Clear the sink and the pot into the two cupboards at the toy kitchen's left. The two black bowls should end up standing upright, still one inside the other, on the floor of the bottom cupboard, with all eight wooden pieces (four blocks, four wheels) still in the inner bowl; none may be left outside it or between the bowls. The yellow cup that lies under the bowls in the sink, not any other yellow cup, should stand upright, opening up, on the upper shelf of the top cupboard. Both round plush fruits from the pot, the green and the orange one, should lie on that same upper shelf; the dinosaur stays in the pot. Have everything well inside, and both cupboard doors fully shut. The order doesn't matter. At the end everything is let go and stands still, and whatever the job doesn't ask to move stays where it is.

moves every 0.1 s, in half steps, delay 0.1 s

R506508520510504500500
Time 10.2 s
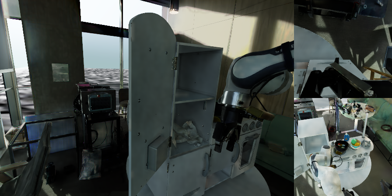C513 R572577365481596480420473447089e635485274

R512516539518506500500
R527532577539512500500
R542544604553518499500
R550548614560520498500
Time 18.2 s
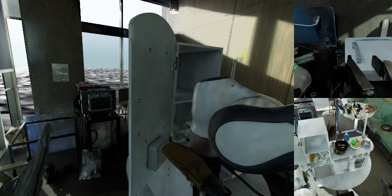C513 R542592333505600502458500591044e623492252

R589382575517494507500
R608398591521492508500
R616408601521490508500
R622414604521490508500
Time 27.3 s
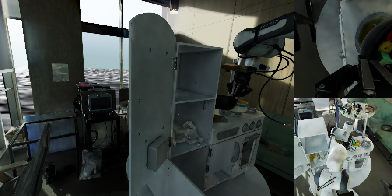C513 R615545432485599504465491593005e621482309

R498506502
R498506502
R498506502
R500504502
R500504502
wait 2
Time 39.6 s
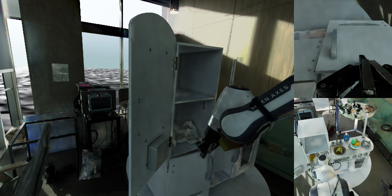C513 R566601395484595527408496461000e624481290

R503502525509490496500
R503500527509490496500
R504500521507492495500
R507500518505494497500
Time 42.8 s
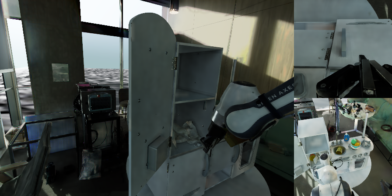C513 R573594398485594531411501454000e628482286

R624348503506466479500
R621346516507464477500
R618350530505462475500
R616356540504460472500
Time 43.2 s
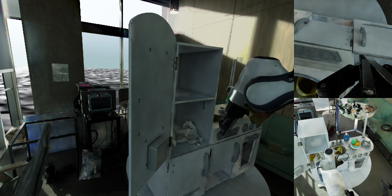C513 R590571400489594533420512441000e638486271

R614368554504458470514
R611378565502458470500
R605396578502456470519
R598410589502456470510
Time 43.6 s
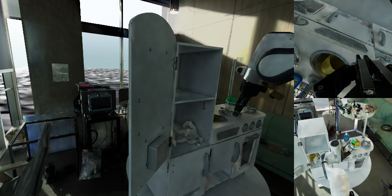C513 R607551409495593536435525428013e641487270

R589428604500454469528
R583440613500454469521
R581448623500452469539
R580452630500452467532
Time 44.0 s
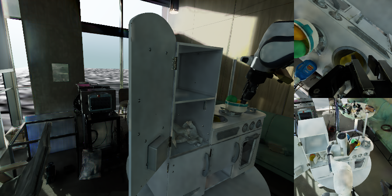C513 R622540424499592540456535418034e640485279

R574458637498452469540
R567464644498452471534
R550482657495454476526
R538498667492456478518
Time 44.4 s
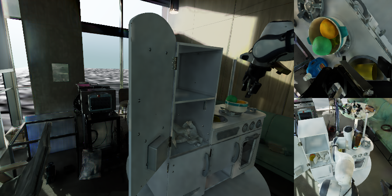C513 R635534442503591541481541411069e635482295

R521510657489462482509
R511518647489466482500
R499518614489474485500
R497514585490480488500
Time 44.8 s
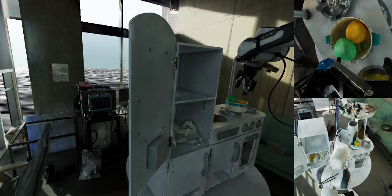C513 R640536462503592539500539408082e622484316

R498508551491488494500
R499500524494492499500
R498496508495494503500
R496494499497496505500
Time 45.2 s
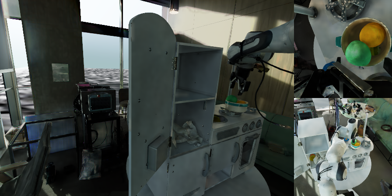C513 R640538471507593537507536407082e614488328

R495496497496496507500
R493498496496496507500
R492500498497496505500
R494502501
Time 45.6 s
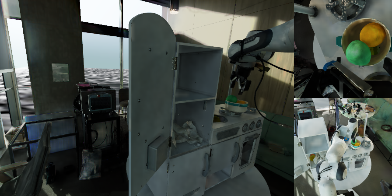C513 R640537470505593536508536407082e614488329

R494504501
R496504501
hold
hold
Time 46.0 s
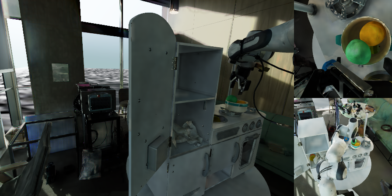C513 R639538470504594535508535407082e614489329

hold
hold
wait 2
R499506506500496512500
R500514512499492526500
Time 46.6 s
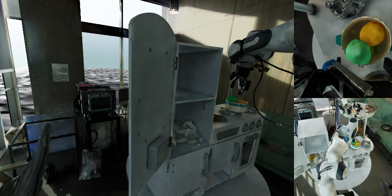C513 R639538470503594535508535407082e615489330

R504522519496488540500
R511526527497486546500
R510534531496488540500
R506540532498488532500
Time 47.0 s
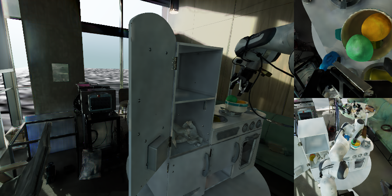C513 R639540472481592534506535407082e617491334

R499548526498492518500
R494552521498496508500
R491548513
R492540509
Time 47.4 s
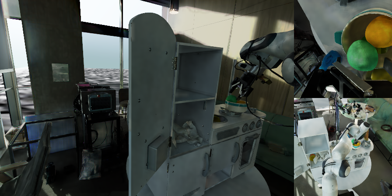C513 R639547475469590531506535406082e619495340

R497526505
R501516504
R504510503502502498460
R504508503504502499460
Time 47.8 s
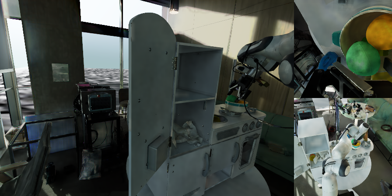C513 R638550475469590530507534406081e619496341

R504508503504502499460
R502508500502502498460
R498506498502500500460
R497504495500500500460
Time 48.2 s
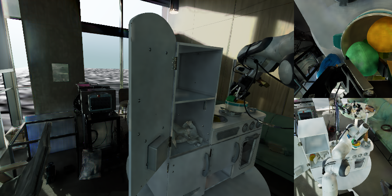C513 R639551476470590532506535406053e618496341

R495502495500500500460
R495502493500500502460
R497480493
R499460496
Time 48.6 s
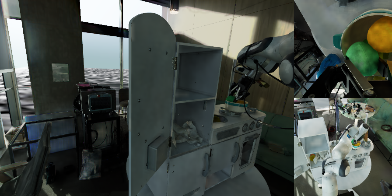C513 R639552476470590532506535407053e618495341

R502436492499502494490
R504416491498504487490
R508420481497508473490
R510430471498514461490
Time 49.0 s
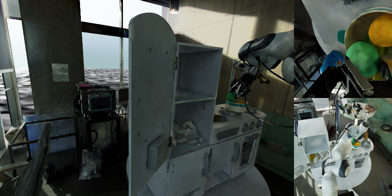C513 R639545476472590534507537407053e618494339

R510446469499518455490
R510458471501520455490
R511472476501518465490
R515482478501516474490
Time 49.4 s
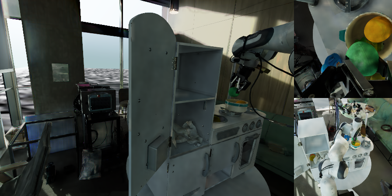C513 R639537472494594535511535407053e616490333

R519488486501512484490
R520490490500510492490
R520490494501510496490
R519488496501510496490
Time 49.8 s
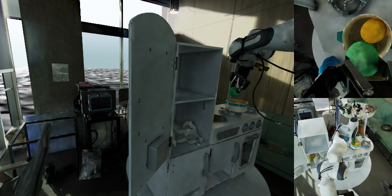C513 R638536470501594535511535407053e616489329

R517488497501508496490
R515488497501508496490
R513488498501506496490
R508492500
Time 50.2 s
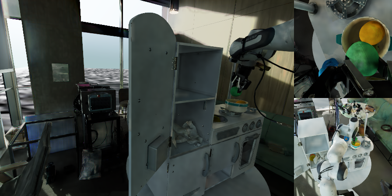C513 R640536470503594535509535407053e616488329

R504494501
hold
hold
hold
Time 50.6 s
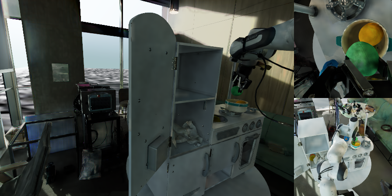C513 R641535470504593535508535407053e616488328

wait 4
R494494480503508505490
R486488456507518507490
R470478406515532517490
R453472360521544527490
R434468321527548538490
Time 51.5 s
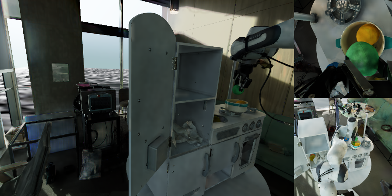C513 R641532466509592539496539408053e619486321

R418468300529548547490
R395472295530544553490
R384476299530542555490
R370484315529536559490
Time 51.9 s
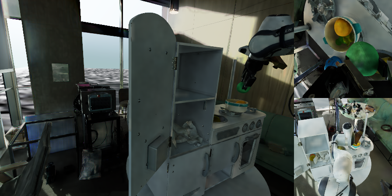C513 R631525443504587549464547419053e635482293

R363492331526534562490
R360498345524530564490
R358502355523528568490
R357502359523528570490
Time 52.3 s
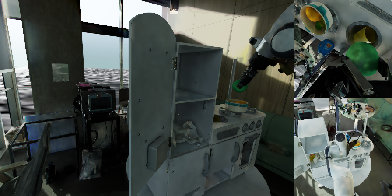C513 R610521421488579561437541434053e645489267

R359502361523528570490
R364502364521528569490
R372502368521528568490
R383504401519528559490
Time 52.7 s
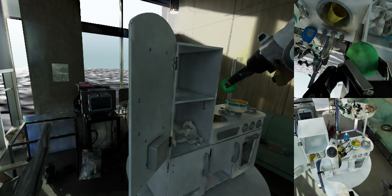C513 R587518403470563571418521447053e648500251

R397508432516526550490
R410512502511524535490
R414516562507522524490
R419516620504522513490
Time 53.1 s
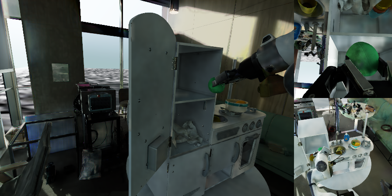C513 R568517393464547580410504457053e645505242

R416520665499520506490
R412518690497518504490
R407516706498516502490
R411514696498514502490
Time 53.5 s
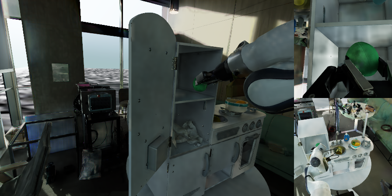C513 R557518409469543585406501465053e627492254

R416512685498512502490
R434510654497510504490
R449508630497506504490
R466508607
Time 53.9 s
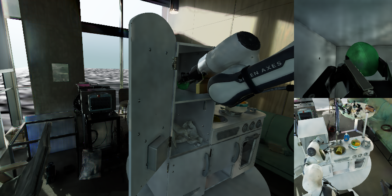C513 R545521431474544586405501470053e608483276

R475510593e459496592
R481504582e468500579
R486506571
R494506552
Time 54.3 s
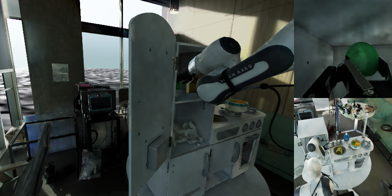C513 R541523442474544586404500471053e602483287

R499502536
R503500527500502500522
R504498519500502500522
R507500518500502500522
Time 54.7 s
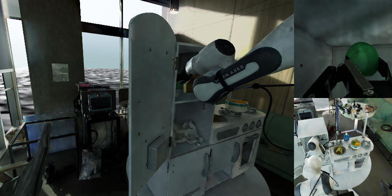C513 R539523446474544586404500471056e601483291

R509500516500502500515
R509500514500502500506
R507500514
R504500509
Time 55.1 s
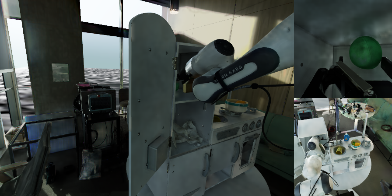C513 R540523447475544586404500472075e600483292

R501500504
hold
hold
hold
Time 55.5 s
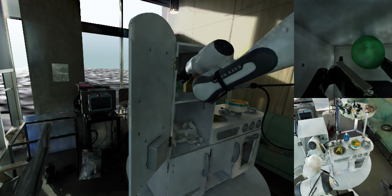C513 R540523448475544586404500472075e600483293

hold
hold
hold
R508498473
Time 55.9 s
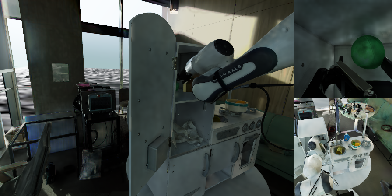C513 R540523448475544586404500472075e600483293

R515494448
R529492408
R547490379500498498500
R569490349500494498500
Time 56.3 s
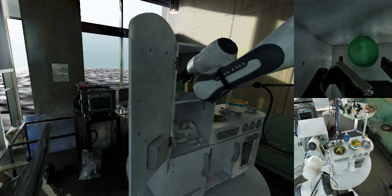C513 R540522443472544585405499470075e602482289

R590492328498490498500
R500500500500500500500
R500500500
hold
